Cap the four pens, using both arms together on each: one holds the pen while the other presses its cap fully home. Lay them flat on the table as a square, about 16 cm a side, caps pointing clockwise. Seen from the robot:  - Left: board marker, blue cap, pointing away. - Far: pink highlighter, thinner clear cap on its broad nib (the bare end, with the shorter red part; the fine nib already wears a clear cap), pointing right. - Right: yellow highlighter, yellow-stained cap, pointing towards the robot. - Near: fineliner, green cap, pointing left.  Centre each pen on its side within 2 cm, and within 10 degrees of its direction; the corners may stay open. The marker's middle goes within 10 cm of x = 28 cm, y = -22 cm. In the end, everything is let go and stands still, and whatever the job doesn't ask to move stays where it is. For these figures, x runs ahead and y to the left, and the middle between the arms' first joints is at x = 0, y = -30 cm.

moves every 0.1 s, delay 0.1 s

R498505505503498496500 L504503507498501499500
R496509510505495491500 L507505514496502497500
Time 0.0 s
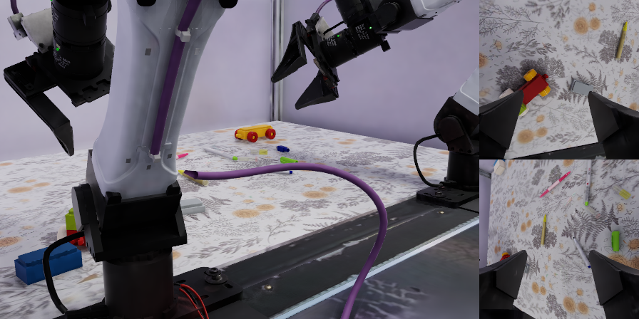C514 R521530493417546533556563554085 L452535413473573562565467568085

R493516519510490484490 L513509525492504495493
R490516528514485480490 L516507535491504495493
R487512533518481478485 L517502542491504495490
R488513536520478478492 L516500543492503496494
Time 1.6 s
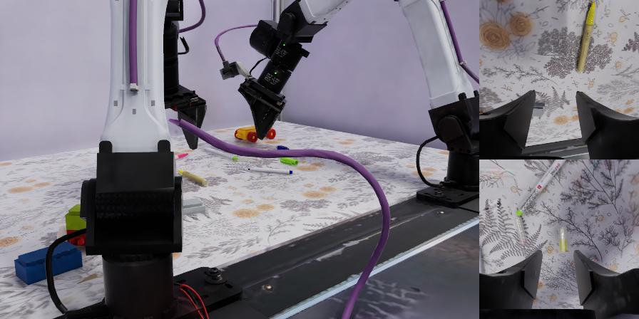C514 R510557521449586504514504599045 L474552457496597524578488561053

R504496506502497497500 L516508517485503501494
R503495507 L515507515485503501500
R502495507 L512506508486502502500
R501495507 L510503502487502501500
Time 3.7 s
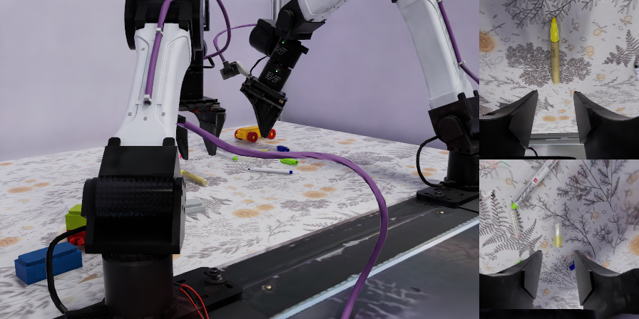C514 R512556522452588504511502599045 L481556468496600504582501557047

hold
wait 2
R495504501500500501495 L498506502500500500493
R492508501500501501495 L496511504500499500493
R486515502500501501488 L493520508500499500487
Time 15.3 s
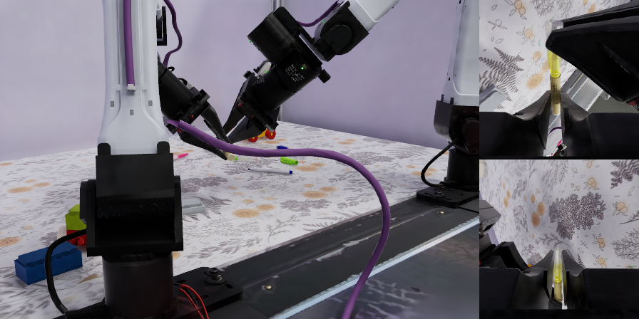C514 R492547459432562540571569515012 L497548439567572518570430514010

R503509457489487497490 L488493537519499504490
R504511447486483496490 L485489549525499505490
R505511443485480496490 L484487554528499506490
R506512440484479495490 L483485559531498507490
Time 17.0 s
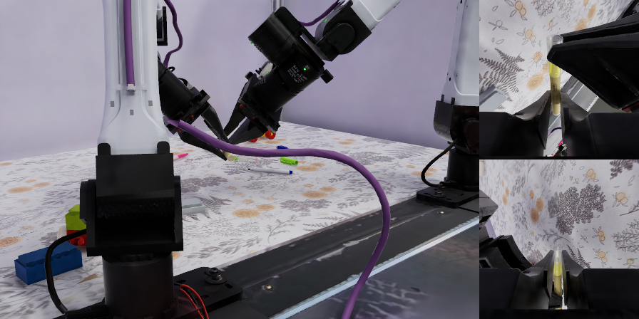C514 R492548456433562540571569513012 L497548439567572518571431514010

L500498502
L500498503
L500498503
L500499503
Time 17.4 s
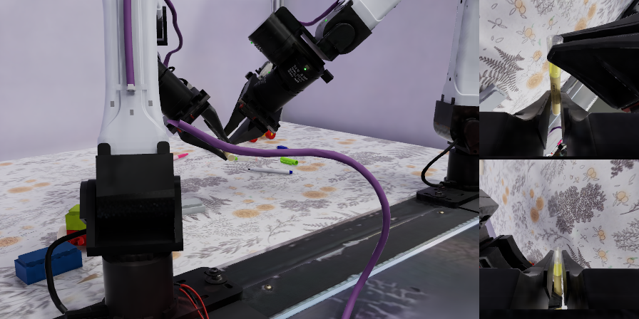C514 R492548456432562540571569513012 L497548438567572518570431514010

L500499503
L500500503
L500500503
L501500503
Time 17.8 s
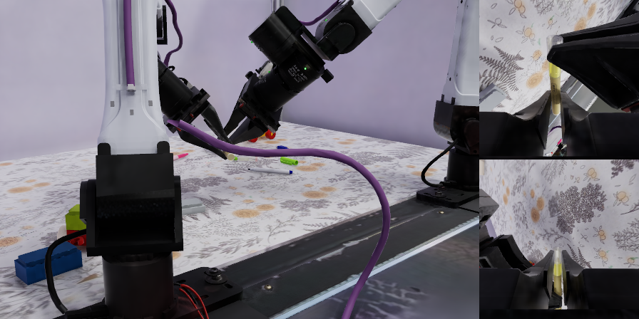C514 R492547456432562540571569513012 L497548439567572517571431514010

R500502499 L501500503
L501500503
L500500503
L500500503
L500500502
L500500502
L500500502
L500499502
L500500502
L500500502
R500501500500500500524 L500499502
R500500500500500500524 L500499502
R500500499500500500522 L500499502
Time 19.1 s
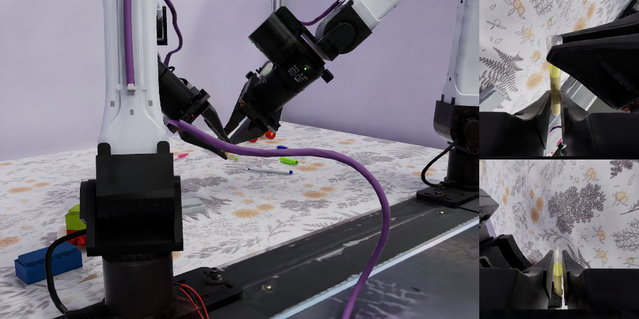C514 R492548455432562539571569513023 L497548440568571519570430513010

R501501503 L499501495497499501490
R509486499 L499503491495499501490
R517472495 L499503491495499501490
R530471505507496493500 L499503491495499501490
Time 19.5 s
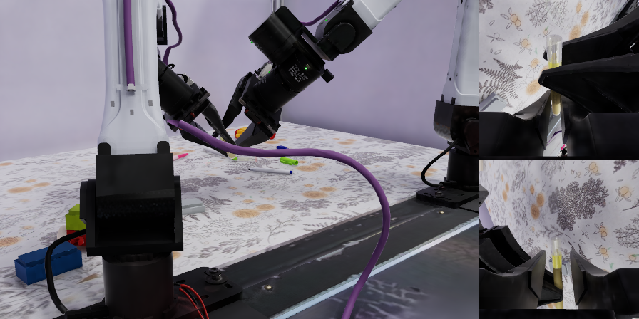C514 R493547454432563537571569513034 L497547442569570521569429510010

R539471520512492487500 L500503491495499501490
R540487553519483475500 L499503492495499501490
R540506577524475464500 L499503493496499502490
R539516592525466459500 L503504498502507506490
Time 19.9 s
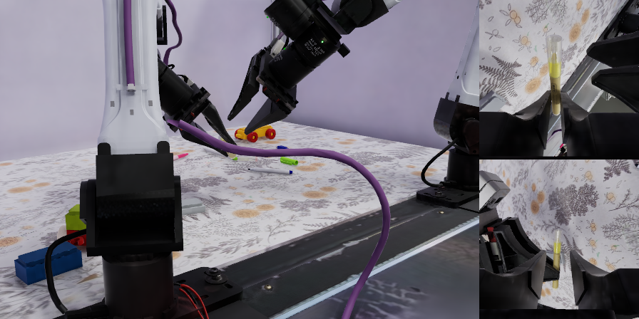C514 R500539460434565537575562524034 L497547441569570520569429511010

R539519588522458457500 L507505503507515510490
R538519582518451460506 L512506510515528515490
R536516579514448464506 L517506518522539519490
R536513579512446471506 L518509522526547521490
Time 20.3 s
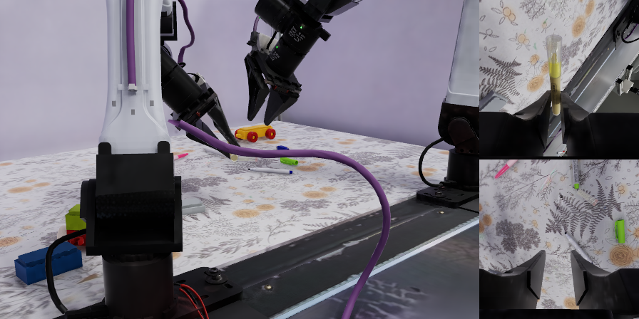C514 R508542487449578537581530550036 L499548440566574515574433504010

R535511579510445476500 L516512520526551522490
R531509568508449483500 L513513518525553522490
R527507557506454489500 L511513518524554521490
R520504537504463493500 L510512519523556520490
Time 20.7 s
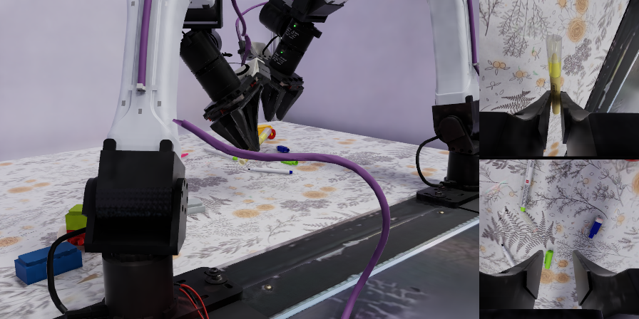C514 R517547518455586523554505584041 L507549447555583505573455448010

R515502524502471496500 L510512519522557519490
R510499510501480498500 L511511520520558518490
R507498502500487499500 L511511519519559518490
R506498498499493499500 L511510519517560517490
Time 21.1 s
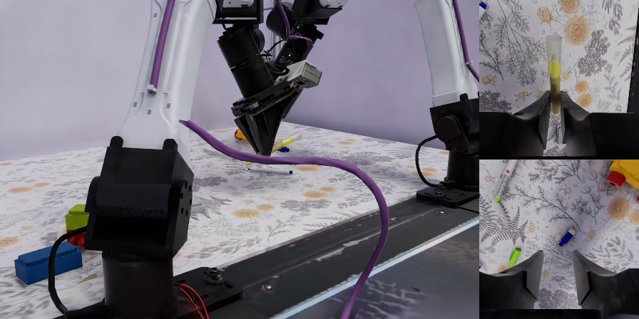C514 R520548527454587516532500595041 L512552452543590499545477414010

R506498498498496499500 L511510519516560517490
R506498499498498499500 L511509519514561516490
R506498499498498499500 L511509520513562516490
R505498500 L511512520511562516490
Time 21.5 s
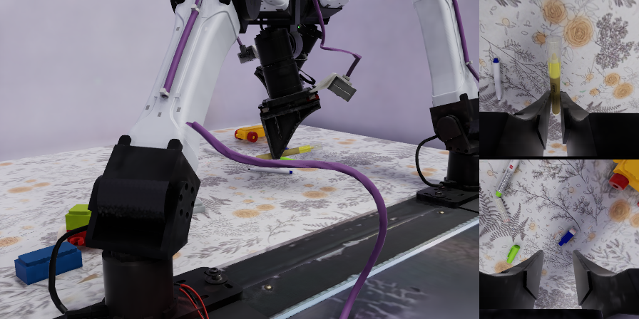C514 R521548527453587513527500596041 L519554458525597494487497401010

R504498501 L511515520510563516490
R502499500 L508524516507553514490
L505532513505543512490
L500530509503528509490
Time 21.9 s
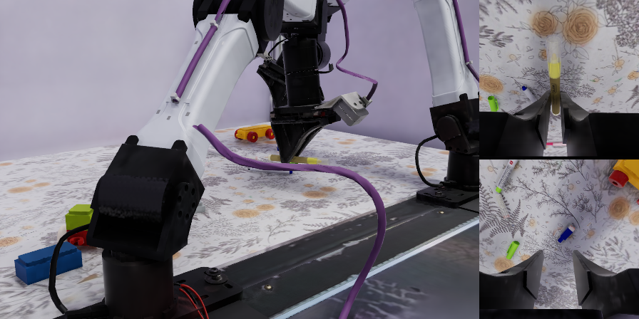C514 R522547527453588512526501597041 L524559463510599494438501422010

L498527507502517506490
L498522507502509504490
L499518506502505502490
L500514505502504502490
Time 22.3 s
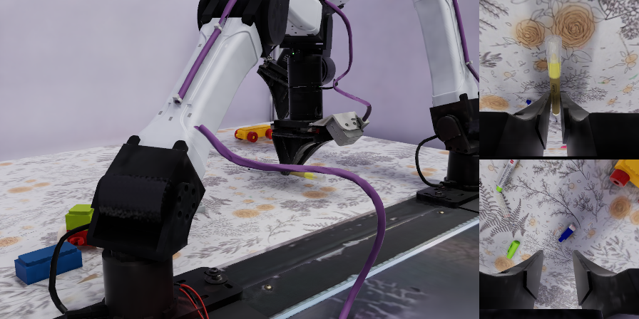C514 R522547527454588511526501597041 L523564464504600494426499433010

L499512504501503502490
L500508504501503502490
L500507503
L500507503
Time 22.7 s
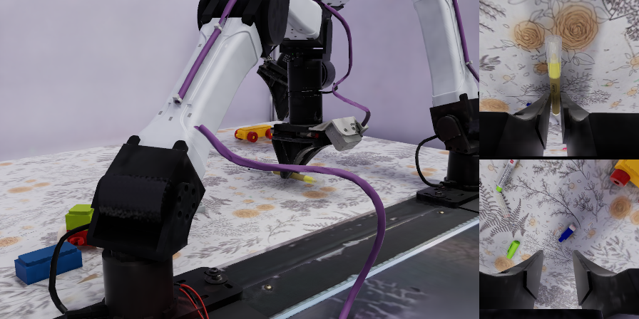C514 R522547527454588511526501597041 L523565464504600494425499434010

L499507503
L500507502
L500506501
L500503501
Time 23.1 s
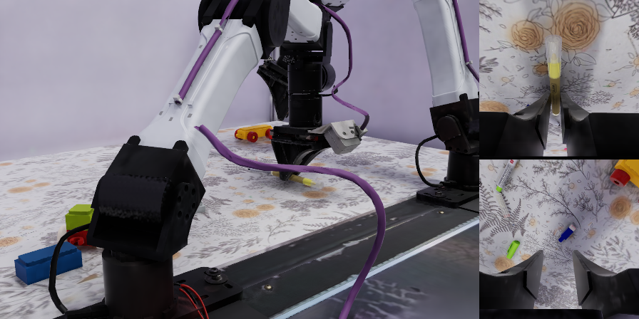C514 R522547527454588511526501597041 L523567465503600495424499435010

hold
hold
hold
L500499499500499500524
L500499499500499500524
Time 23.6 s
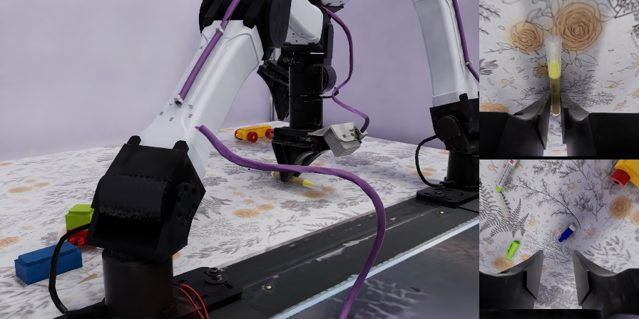C514 R522547527454588511526501597041 L523567465502600495424499435011

L500499499499499500522
hold
L500489499
L500478500
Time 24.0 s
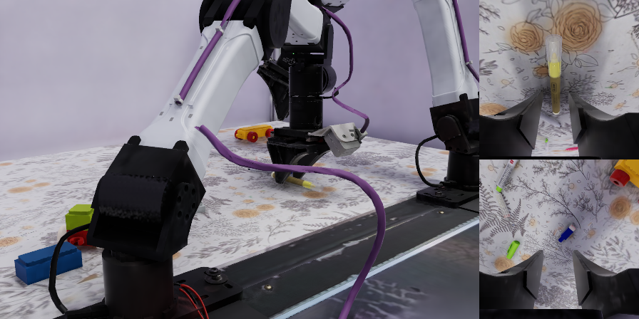C514 R522547527454588511526501597041 L523567465502600495424498435033

L497455502501496498500
L492438503501493497500
L474441508502477492500
L458451512502463486500
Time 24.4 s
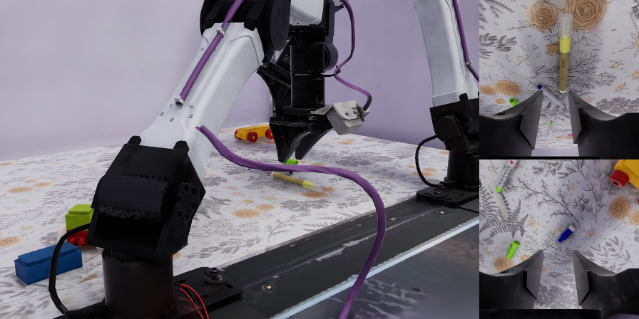C514 R522547527453588512526501597041 L525555469505600500425504434033

L441472515499451481500
L436474521502446477500
L443469529508445474505
L452466533512445472505
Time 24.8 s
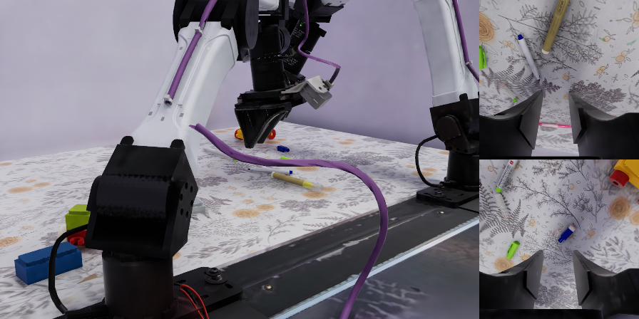C514 R522547527453588512526501597041 L506552473515599502460508409034

L457470539514446469505
L456477543515446468500
R493504491500497500500 L452487545515447466500
R485509482500494500500 L450491548516448465500
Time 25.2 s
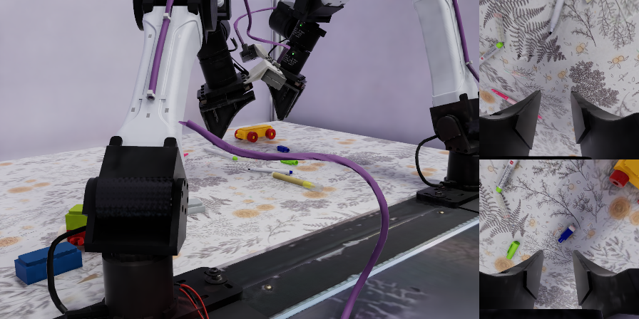C514 R522547527453588512526501597041 L489551480529593521515517403039

R473516467499489500500 L448491553518450463500
R462523451499484500500 L447489558520451461500
R464527447498484499500 L452484557520458464505
R469527452498485499500 L458486553519464466505
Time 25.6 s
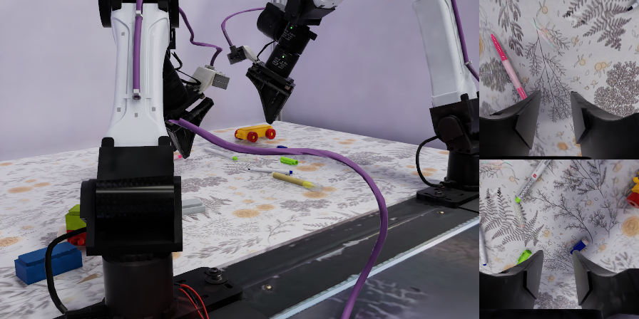C514 R513549519451587508516500599041 L470558489536581545566512426039

R479521467498490499500 L472490543516475473500
R487517477499493499500 L483497533512483477500
R495513485498496499500 L494497522509491484500
R500510489498498499500 L498491516508495489500
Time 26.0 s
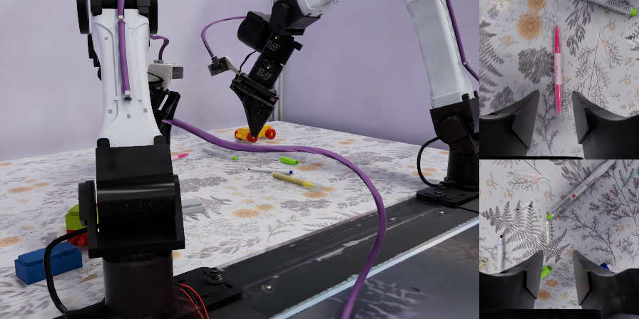C514 R505554510450587502505500600041 L459559499537568564586502449043

R503510491498499498500 L501487512507499494500
R504510491498499498500 L500486510507500496500
R504510491498499498500 L500487509506500497500
R504510491498499498500 L499487509507500497500
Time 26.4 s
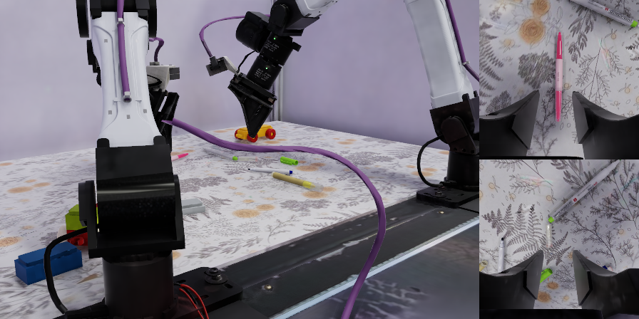C514 R504554510450587503504500600041 L459559500538565566587498451043

R504509491498499498500 L499489508506500498500
R502504494 L498491505505500498500
R500501497 L497494502
L498496500
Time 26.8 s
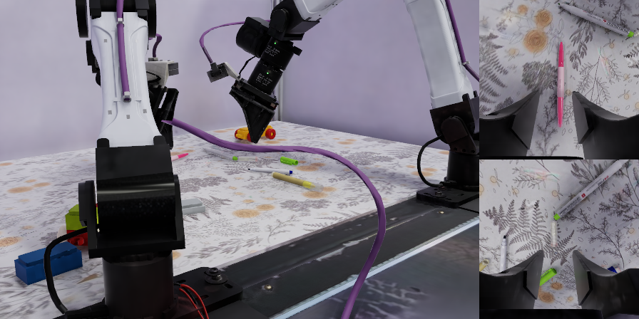C514 R506556508452588501504501600041 L460557502540561569587498451043

L499496499
L500496499
L501497499
L501495500
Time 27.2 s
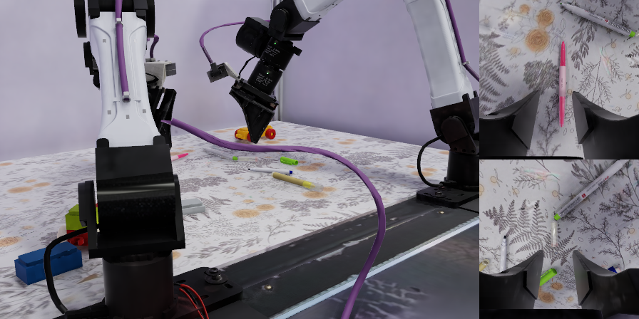C514 R506556508452588501504501600041 L459558502540560569587498451043

L501495500
L501495500
L501495500
L501495500
L500495500
L501495500
L501496500
L500498500
hold
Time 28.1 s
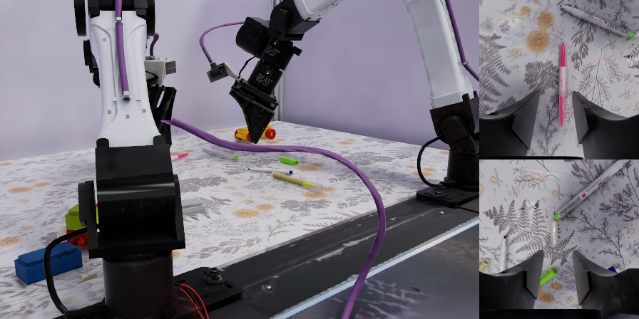C514 R506556507452588501503501600041 L459556502540560570587499451043

L499502499
L500502499
R497504500500500500495 L500502499
R493509499500500500495 L500502499
R487517497500500500482 L500502499
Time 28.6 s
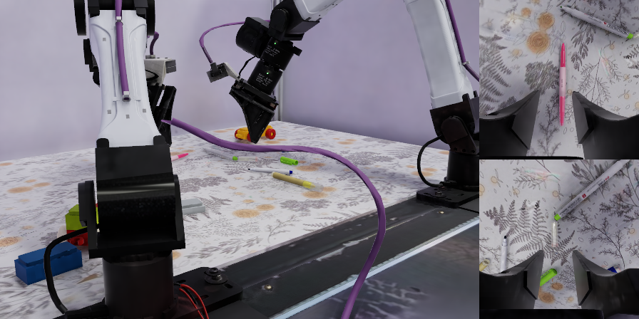C514 R505556507451587501503501600039 L459556502540560570587499451043

R482525496499500499486
R486528498499500499490
R492525501
R496516505
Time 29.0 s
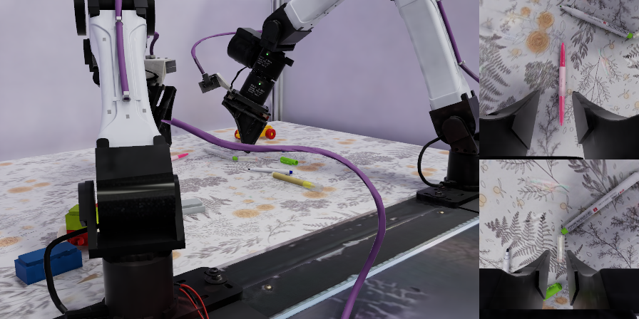C514 R501562505452588498502503600023 L459556502540560570587498451043

R498511505
R500511504
R501512503
R502511502
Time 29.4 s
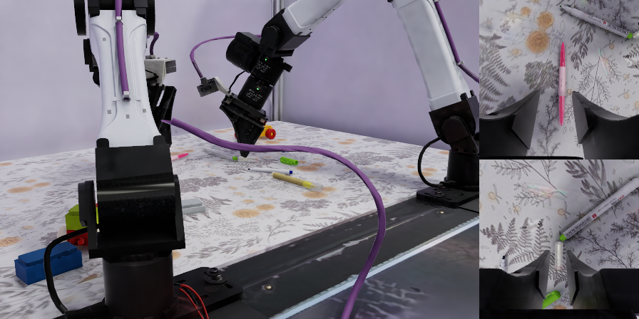C514 R500564506450587499502502600023 L459556502540560570587498451043

R502510502
R503508502
R503508502
R503508502
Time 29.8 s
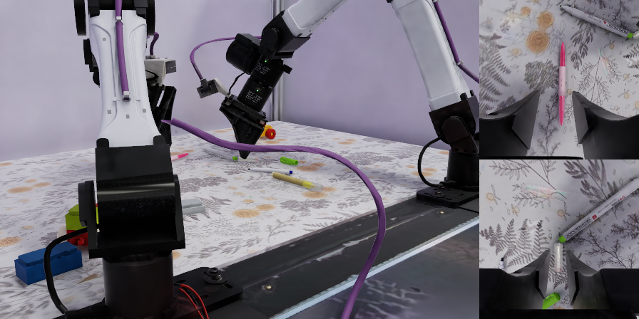C514 R500565506450587500502502600023 L459556502540560570587498451043

R503508502
R503507502
R503505502
R502502502
R501500503
